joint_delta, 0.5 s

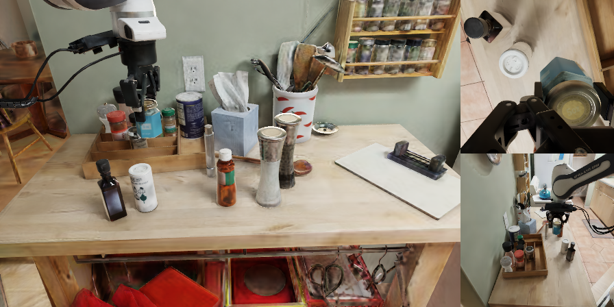R joints 3 -13 5 -133 3 120 58, 459 71 218, -4 1 -100, 79 61 -3, 56. Camera 176 -568 494, 55 66 -50, 76 -65 -3

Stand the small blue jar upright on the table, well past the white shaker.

R532410544357518580556460
